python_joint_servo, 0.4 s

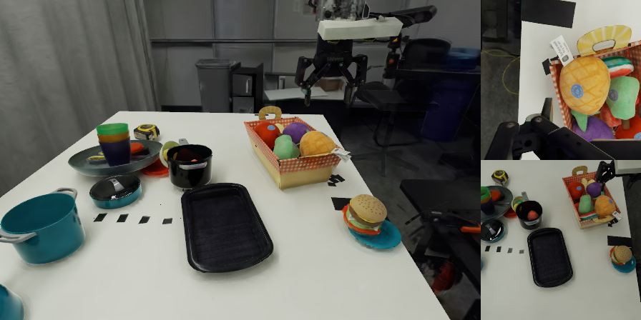R joints -21 2 -12 -134 0 135 48, 414 -280 211, -3 0 -100, 99 14 -3, 88. Camera 566 340 399, 7 -87 -48, -100 -8 0
arm.servo_j([-0.375, 0.027, -0.217, -2.342, -0.001, 2.360, 0.846])
arm.gripper.move(0.088)

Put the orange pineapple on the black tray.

arm.servo_j([-0.387, 0.092, -0.227, -2.331, 0.038, 2.431, 0.889])
